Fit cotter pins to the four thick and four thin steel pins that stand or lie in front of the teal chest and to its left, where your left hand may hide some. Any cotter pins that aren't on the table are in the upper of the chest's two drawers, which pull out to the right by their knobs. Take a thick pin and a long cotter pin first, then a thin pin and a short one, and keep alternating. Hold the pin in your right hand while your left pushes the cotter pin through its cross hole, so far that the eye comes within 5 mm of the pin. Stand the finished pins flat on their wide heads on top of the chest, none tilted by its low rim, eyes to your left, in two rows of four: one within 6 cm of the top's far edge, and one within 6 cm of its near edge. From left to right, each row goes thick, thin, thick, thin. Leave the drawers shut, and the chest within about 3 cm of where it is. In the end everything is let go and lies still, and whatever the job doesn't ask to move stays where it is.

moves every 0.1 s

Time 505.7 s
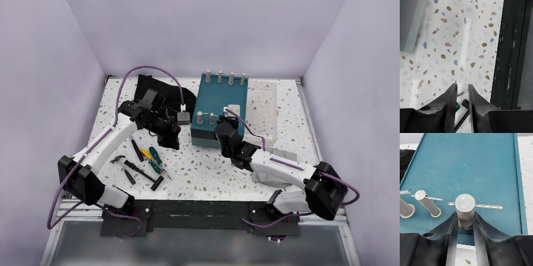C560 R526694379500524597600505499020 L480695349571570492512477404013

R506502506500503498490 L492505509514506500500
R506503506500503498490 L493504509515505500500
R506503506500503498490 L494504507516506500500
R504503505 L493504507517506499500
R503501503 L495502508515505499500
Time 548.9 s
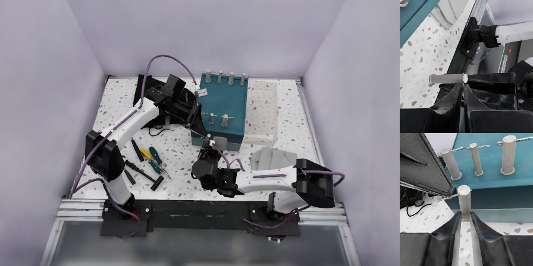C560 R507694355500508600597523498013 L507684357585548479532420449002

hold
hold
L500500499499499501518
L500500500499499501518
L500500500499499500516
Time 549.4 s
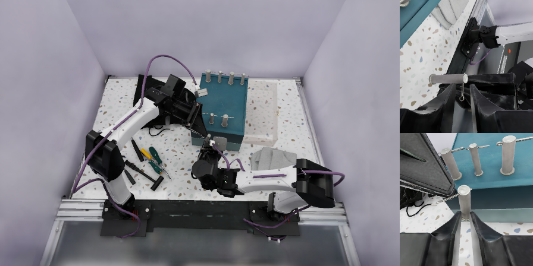C560 R508694355501508600597523498013 L507684357585548480533420450018

hold
hold
hold
hold
L494501496
L489501493
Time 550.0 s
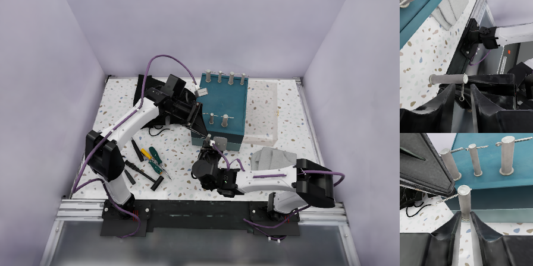C560 R508694355501508600597523497013 L507684358585548480533420450019

L486501492
L487501491
L487498490
L486498490
L484498490
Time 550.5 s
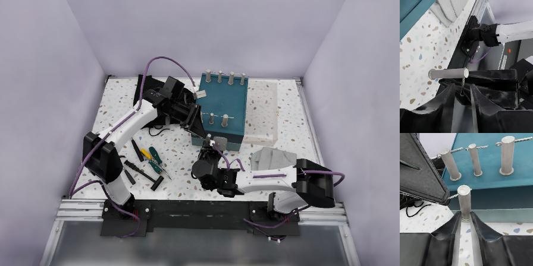C560 R508694355501508600597523497013 L505685356585548480534420450019

L484499489
L484498489
L486499490
L489498491
L491499492
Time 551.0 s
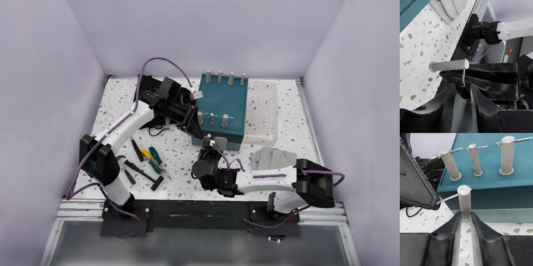C560 R508694355501508600597523497013 L502684355585549481534421449019

L492499493
L492499493
L493499493
L494498494
L496498495
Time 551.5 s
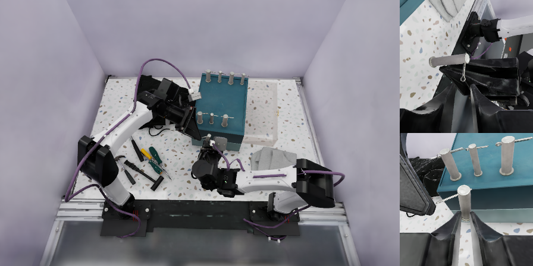C560 R508694355501508600597523497013 L501684353585548480534420450019

L499498497
hold
hold
hold
hold
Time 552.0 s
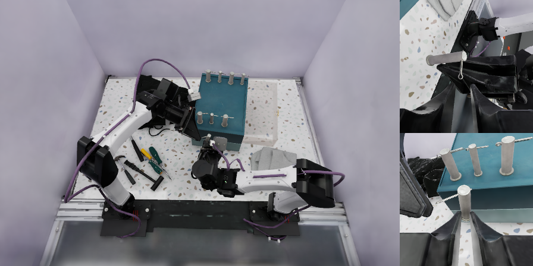C560 R508694355501508600597523497013 L500684353585548479532420450019

L500501501500499501481
L500501501500499501481
L500501501500499501489
hold
L505502502
L509503502
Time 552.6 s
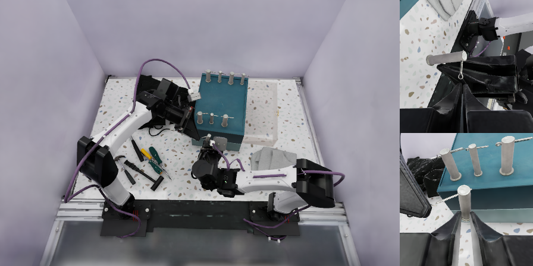C560 R508694355501508600597523497013 L500684353585548479533420450000

L513503504500500500500
L515504507
L518505507
L519507509
L520506511
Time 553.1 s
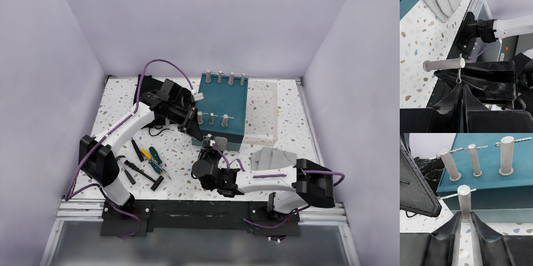C560 R508694355501507600597523497013 L504685353586547478532419451000

L521505513
L517502512
L513499511503499500500
L510498510503499500500
L509498510503499500500
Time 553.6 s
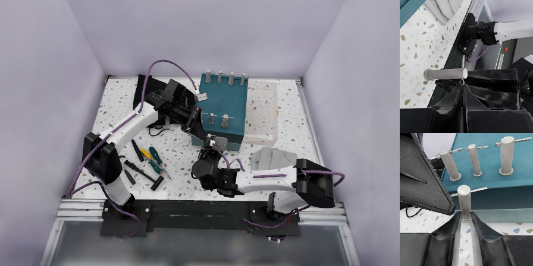C560 R508694355501507600597523497013 L506686353585547478532418452000

L504498508503499500500
L501498507503499500500
L497498505503499500500
L495497504503499501500
L493497501
L491496500
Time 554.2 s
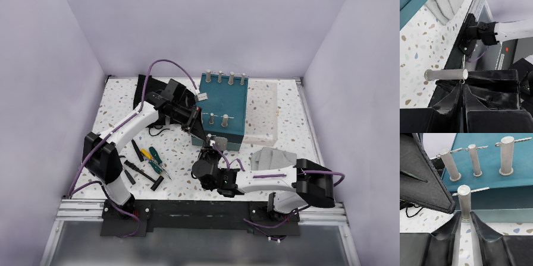C560 R508694355501507600597523497013 L506686354585547478533419452000

L490496501
L491495501503499500500
L494495501503499500500
L495495500
L496497500
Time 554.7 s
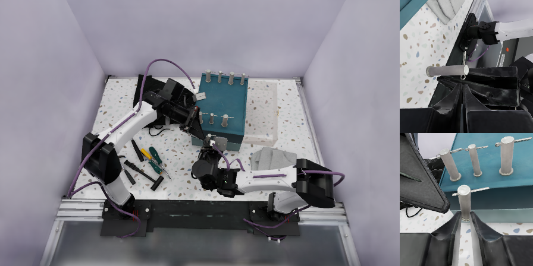C560 R508694355501507600597523497013 L505685354585548478533419452000

L496497500
L497497500
L497498500
L499500501
hold
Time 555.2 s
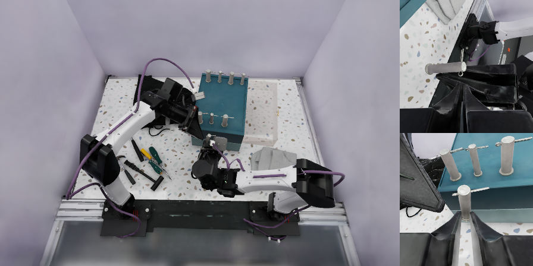C560 R508694355501508600597523497013 L504684354585548480533420450000

L500502501
hold
hold
R514498501500502500490 L490500498505497503540
R528496503501504500490 L479499496511494506540
R541498508500506496490 L469499494514492508540
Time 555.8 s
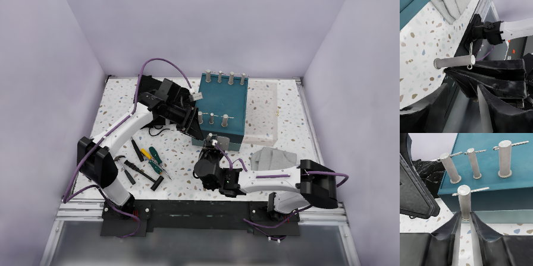C560 R510692355501507600597526497013 L501684353584552485537424447040

R551505513499509490490 L465499493515491508540
R552511517498511485490 L465503496513492508540
R548515520495511483490 L463510497511492509530
R546514523492510484490 L461512498511492510508
R544512525490510487490 L459511497511492510500
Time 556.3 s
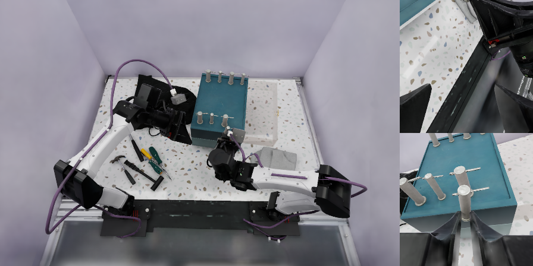C560 R528691363517508598597518482013 L486683351581559504549438439086

R540508528490510489490 L457509496512493509500
R533504529492509492490 L455508496513493509500
R526503528493508493490 L457510496511494509500
R519511523495506492490 L457511496512494510500
R511518519495505491490 L460511497512494510500
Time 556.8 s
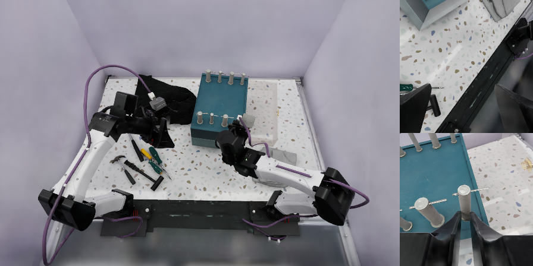C560 R540691373530514594594510468013 L469683350574563524561454435086

R506520514496503492490 L466511498510495509500
R504515509498502494490 L471510499509495509500
R504509505499501496490 L476510501508496509500
R504507502499501497490 L479511501507496508500
R505510501498501497490 L482510502506496507500
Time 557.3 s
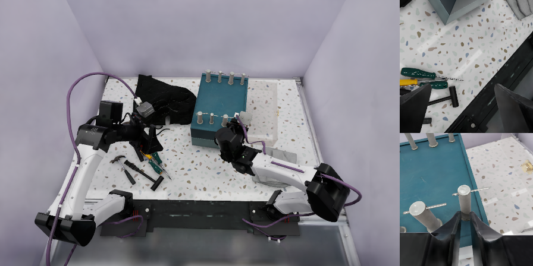C560 R540693376531514594594507467013 L459684349566565538569469434086

R505511501498502497490 L487509502504497505500
R505511501498502497490 L490508503504497504500
R505510500498501497490 L491507504504497504500
R504509499498501497490 L490507504505496504500
R503505499 L490504505507496504500
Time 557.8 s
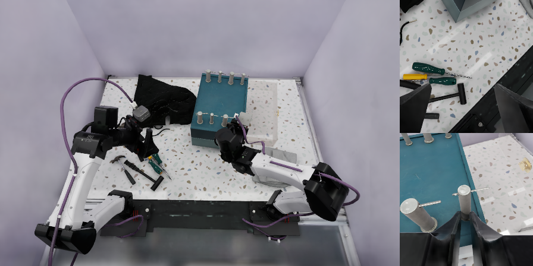C560 R541695376533514593594504466013 L454685347561565545572477435086

L490504507508496504500
L492503508506496503500
L495503510504497502500
L498503510
L500503509
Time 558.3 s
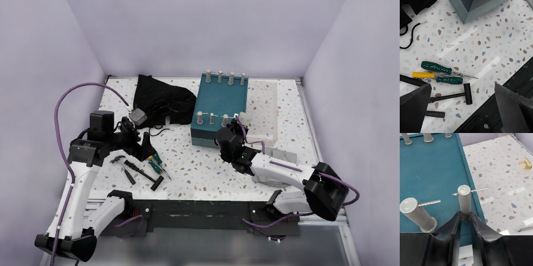C560 R541695376533515593594504466013 L452685347558563551575483436086

L500504509
L500503508
L501503507
L501502506
L501501503
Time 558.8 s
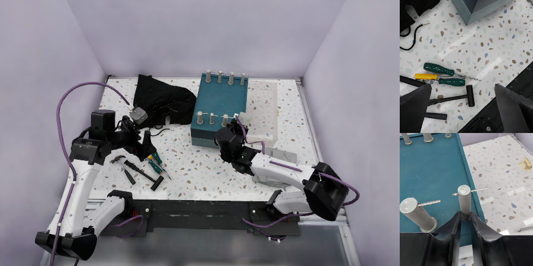C560 R541695376533515593594504466013 L452686349557563552575484436086

hold
hold
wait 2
R499503500
R498505499500500498490
R498508499
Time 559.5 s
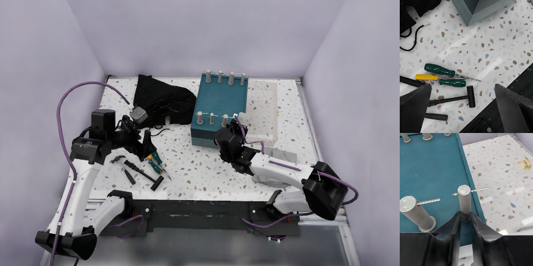C560 R541697376533515593594502466013 L452686349557563552576484436086

R497509499501500497490
R497507499
R496504499
R497504499
R497504498
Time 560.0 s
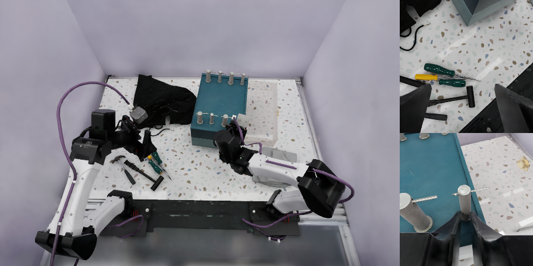C560 R542698376535513593594500465013 L452686349557563552576484437086

R497504498
R496504498
R496504498499498500516
R496504498499498500516
R497504498499498500514
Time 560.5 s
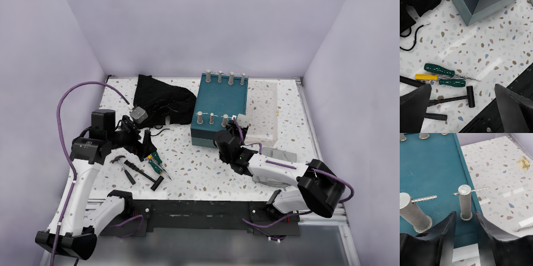C560 R542699376535513593594500465027 L452686349557563552576484437086

R498504499
R497502499
R497500500
R497500500
R498500500
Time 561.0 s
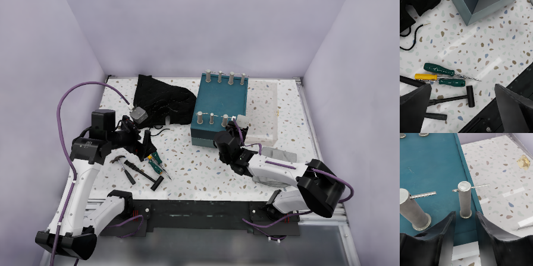C560 R542699376535513593594499465028 L452686349557563552576484437086

hold
R498499498
R497499495
R497498493
R498496492
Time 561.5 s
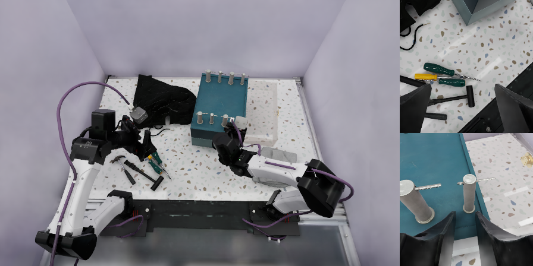C560 R540700375532514594595499467028 L452686349557563552576484437086

R506490484501499501500
R512485476501497501500
R526479476500493500500
R537476483499491499500
R540479490498489497500
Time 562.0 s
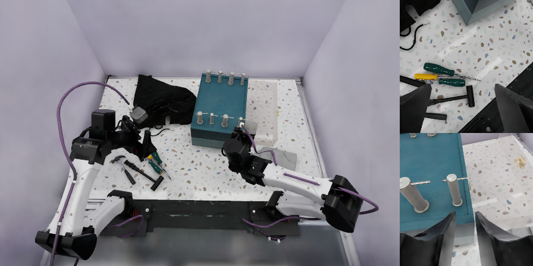C560 R546693367524514596597504475028 L452686349557563552576484437086

R541483499496487493500
R538489504493483489500
R537492507492481488500
R521497505493483489500
R516500508492481490472
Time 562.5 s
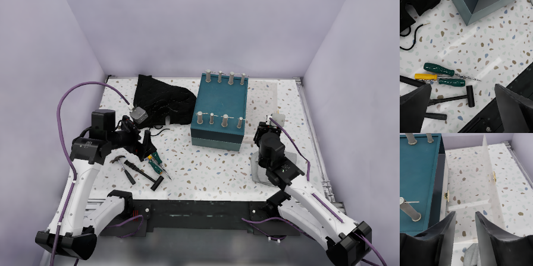C560 R564688368516517597599498484022 L452686349557563552576484437086

R515500514491479491472
R527495519491479492484
R517488515495482495500
R507485518497478495500
R504488521496477495500
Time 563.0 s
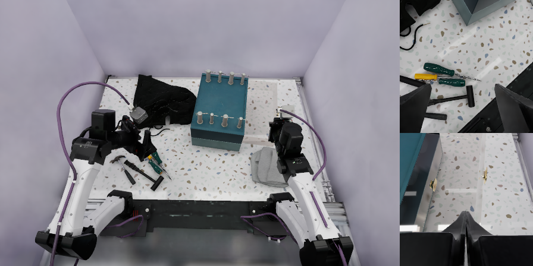C560 R576692373504532595600491499000 L452686349557563552576484437086

R517491528495479494500
R516487523498484495500
R511490523500481496500
R512490524501480497500
R521490531501480497500
